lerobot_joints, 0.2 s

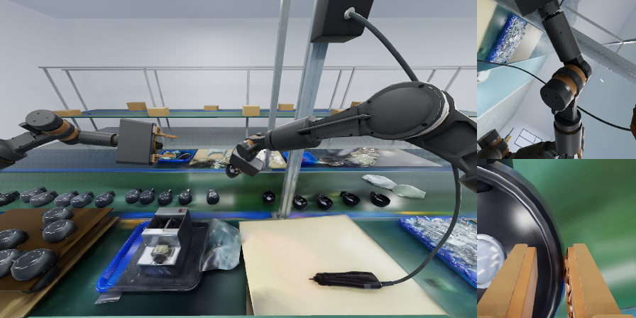R joints 27 114 110 51 159 -28 -111, 626 -7 220, 55 25 -80, -29 -84 -46, 10. L joints -14 38 -10 -93 -153 48 -68, 483 229 418, 17 -97 -19, 49 -9 87, 58. Base. Camera 51 0 598, 88 0 -47, 0 -100 0
{"right_j1.pos": 27.3, "right_j2.pos": 114.1, "right_j3.pos": 110.3, "right_j4.pos": 51.5, "right_j5.pos": 159.0, "right_j6.pos": -27.8, "right_j7.pos": -111.2, "right_grip.pos": 13, "left_j1.pos": -13.8, "left_j2.pos": 37.6, "left_j3.pos": -9.8, "left_j4.pos": -93.1, "left_j5.pos": -152.5, "left_j6.pos": 47.8, "left_j7.pos": -68.4, "left_grip.pos": 81, "forward.pos": 0.0, "left.pos": 0.0, "turn_left.pos": 0.0}

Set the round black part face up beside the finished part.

{"right_j1.pos": 21.2, "right_j2.pos": 113.7, "right_j3.pos": 108.0, "right_j4.pos": 44.9, "right_j5.pos": 158.1, "right_j6.pos": -35.7, "right_j7.pos": -121.5, "right_grip.pos": 0, "left_j1.pos": -13.8, "left_j2.pos": 37.6, "left_j3.pos": -9.8, "left_j4.pos": -93.1, "left_j5.pos": -152.6, "left_j6.pos": 47.8, "left_j7.pos": -68.4, "left_grip.pos": 79, "forward.pos": 0.0, "left.pos": 0.0, "turn_left.pos": 0.0}
